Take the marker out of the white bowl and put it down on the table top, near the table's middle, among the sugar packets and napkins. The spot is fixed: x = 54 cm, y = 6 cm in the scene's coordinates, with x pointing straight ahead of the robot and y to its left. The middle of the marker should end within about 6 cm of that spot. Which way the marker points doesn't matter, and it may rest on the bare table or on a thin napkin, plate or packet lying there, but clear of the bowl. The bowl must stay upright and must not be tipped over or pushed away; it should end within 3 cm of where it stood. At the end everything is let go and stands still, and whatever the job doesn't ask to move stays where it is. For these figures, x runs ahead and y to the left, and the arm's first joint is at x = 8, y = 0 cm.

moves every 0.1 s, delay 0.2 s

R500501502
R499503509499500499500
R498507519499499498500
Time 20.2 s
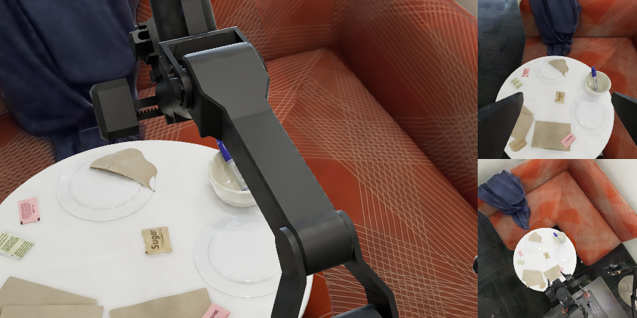C542 R481635419470567567592503539087

R497510529499499498500
R498515537498498497500
R499521544498498497500
R501527551497498496500
R504534555497497496500
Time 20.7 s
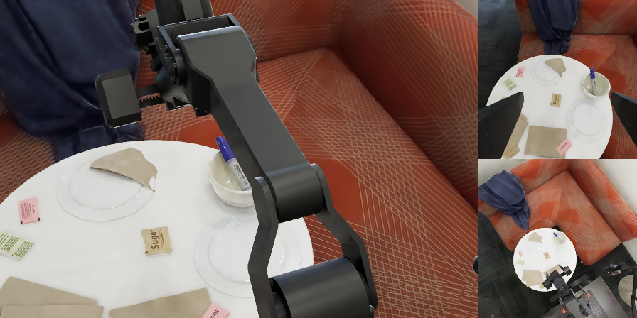C542 R481642434472571564592501540087

R508541557497497497500
R512549557497497497500
R515554556497497497500
R519560552496497497500
R523564548496497498500
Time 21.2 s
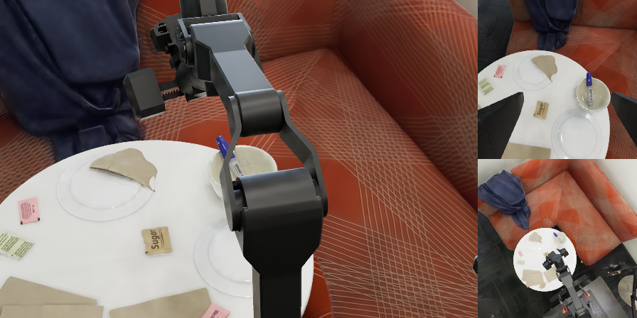C542 R486666462473577558590498544087

R525566542497497498500
R525566535498497498500
R526563528498497499500
R524558522498498499500
R521552516498498500500
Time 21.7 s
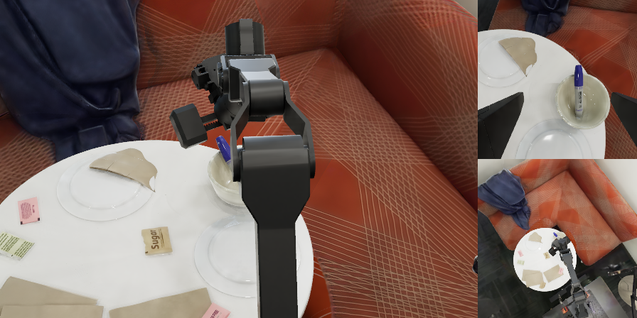C542 R498700480473581552588499548087

R517543511
R512531507
R507517505500499499500
R502506502
hold
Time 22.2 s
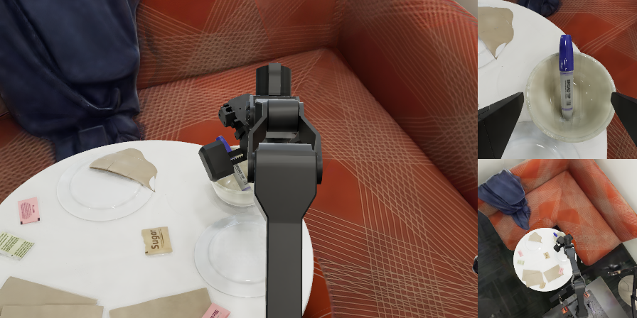C542 R507720485472583549587500550087

hold
hold
hold
R499504504500499500460
R498509507500499500460
R497510507500499500468
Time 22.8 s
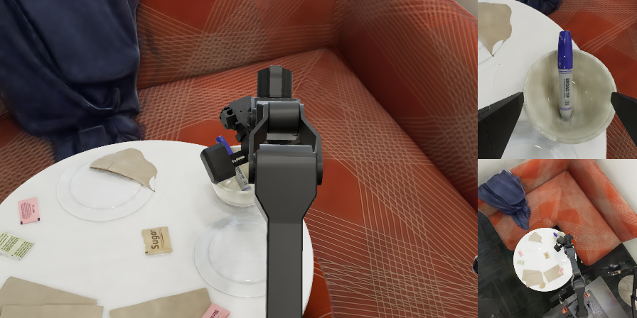C542 R507720486472583549586499550073

R496511507499498500490
R497511508499498500509
R497510507
R496510507
R496511508499499499500
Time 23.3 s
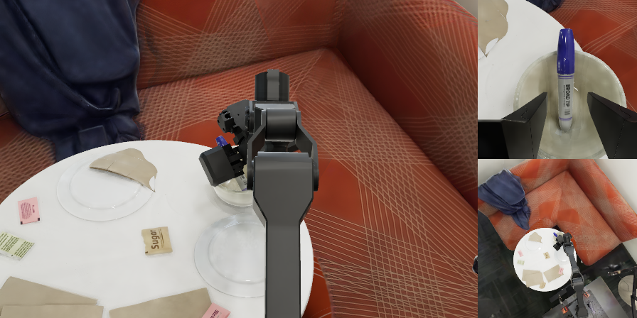C542 R505726489471583547585500552039

R497510507
R496510507
R496511507
R496510507
R497509506
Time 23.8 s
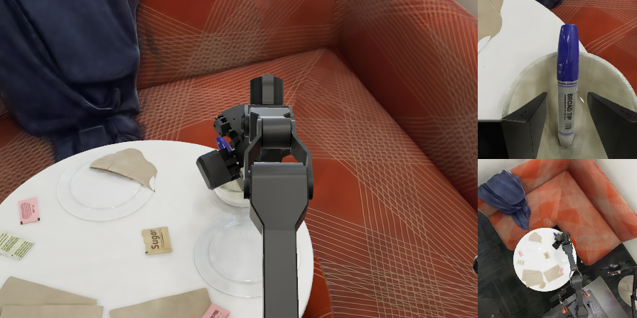C542 R503732492471584546584499553039

R496507506
R498504503500500500469
R499502501500500500469
R500500501500500500482
R500500500500500500492
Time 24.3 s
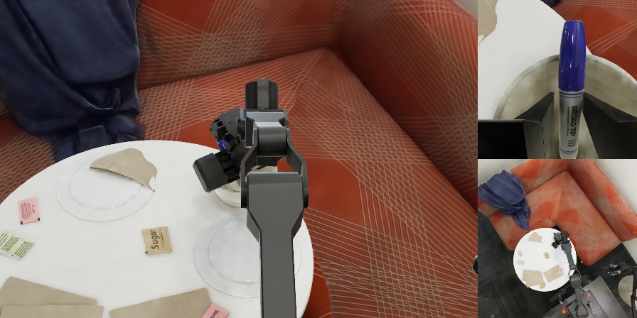C542 R502735494471584546584499554017

R500500500500500500492
R500501500500500500492
R500486500
R500472500
R498456498
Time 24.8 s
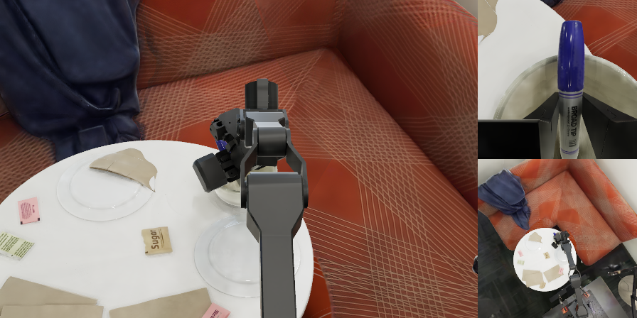C542 R502734494471584546584500554017

R496446497
R489446488
R484451480
R489473485
R496491495
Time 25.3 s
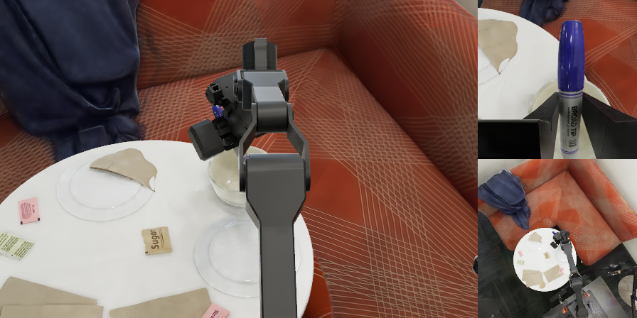C542 R499709490471584546584499554017

hold
hold
hold
hold
R486510492497497499490
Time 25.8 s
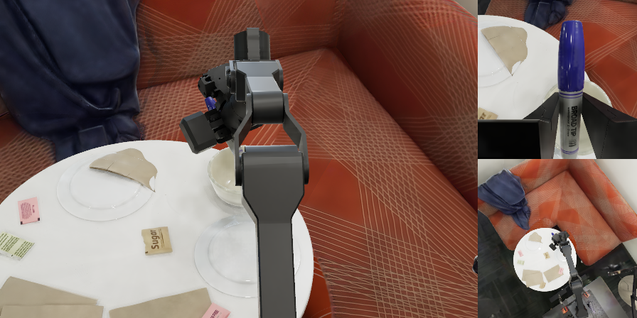C542 R498707489471584546585499553017

R454535468490489494490
R421562434481480486490
R409576403476473480490
R422572388477471477490
R447557396481474479490
R474534430488482485490
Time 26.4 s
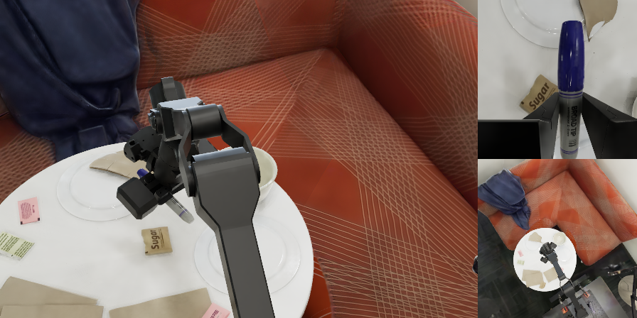C542 R465733453484598511561502579017

R493512471495492494490
R500502495
hold
hold
hold
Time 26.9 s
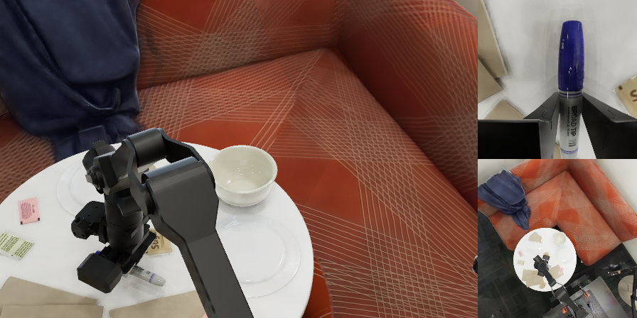C542 R459741435495600499548503588017

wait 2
R500501500
R500504500
R500505500
R500506500
R500503500
R500503500
R500504500
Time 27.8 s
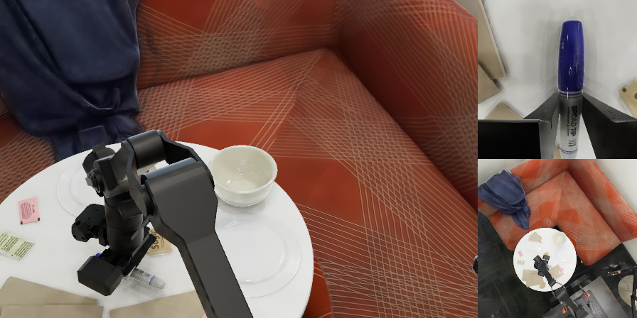C542 R459743435495600499548503588017

R500505500
R500505500
R500503500
R500504500
R500504500
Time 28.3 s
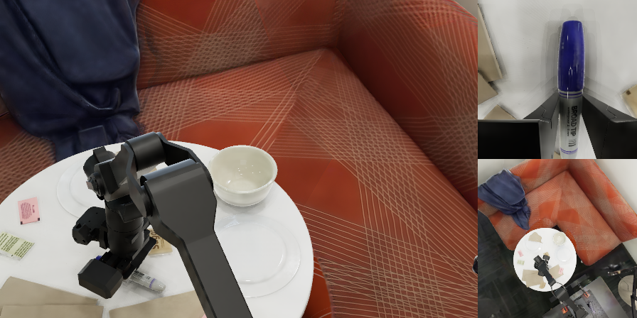C542 R459745435496600499548503588017

R500505500
R500500500
hold
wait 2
R500500500500500500529
R500499500500500500529
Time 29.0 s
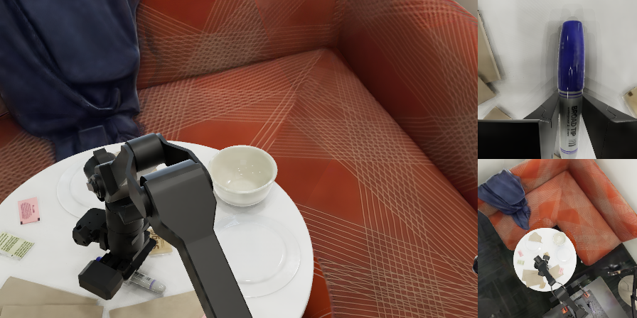C542 R459745435495600499548503588017

R500498500500500500524
R499497500
R500479500
R500462500
R500449501
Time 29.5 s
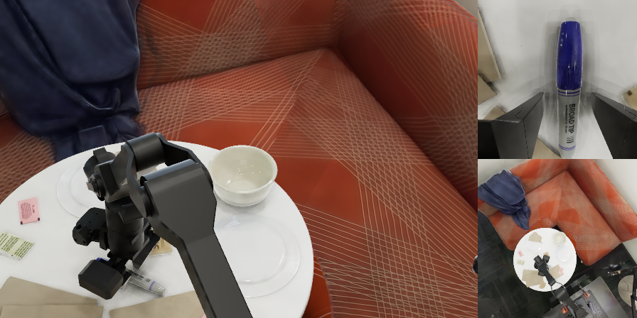C542 R459743435495600499548503588045

R500446500
R500466501
R500488501
hold
hold
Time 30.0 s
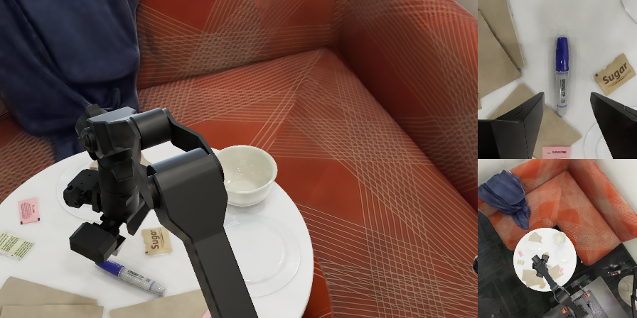C542 R459724435495600499548503588045

hold
hold
hold
hold
hold
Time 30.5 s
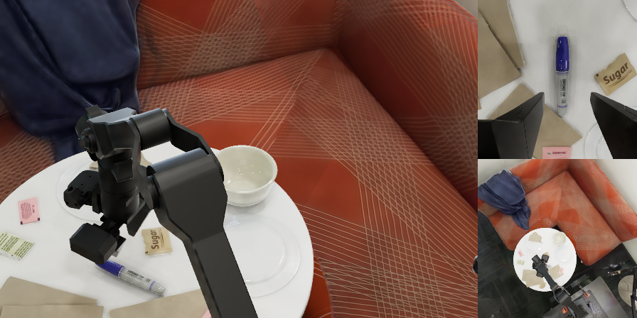C542 R459724435495600499548503588045

hold
hold
hold
hold
hold
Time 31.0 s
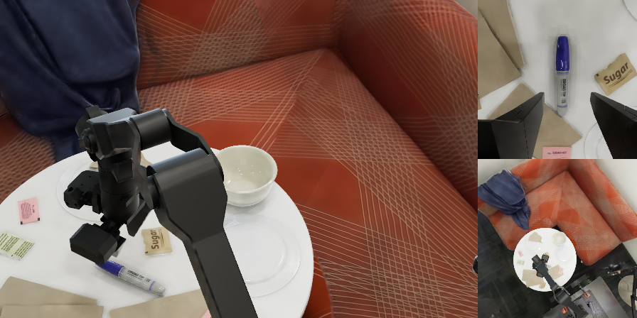C542 R459724435495600499548503588045

hold
hold
hold
hold
hold
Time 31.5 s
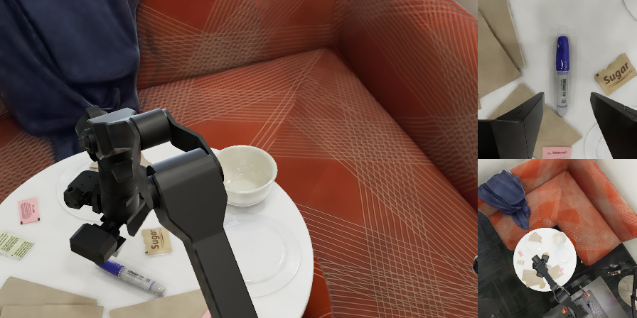C542 R459724435495600499548503588045

done
